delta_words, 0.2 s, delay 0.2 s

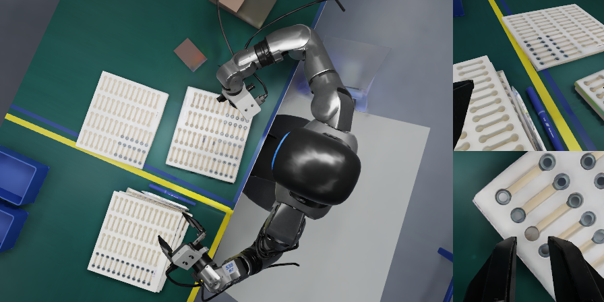R 42 1052 166, 21 94 -27, -80 1 -60, 18. L -135 929 -171, -65 29 70, 72 -6 69, 82. Camera 1099, 0 100 3, 100 0 0

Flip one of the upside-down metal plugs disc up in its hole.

R right 1 down 11 near 2 tipaway 0 close 1
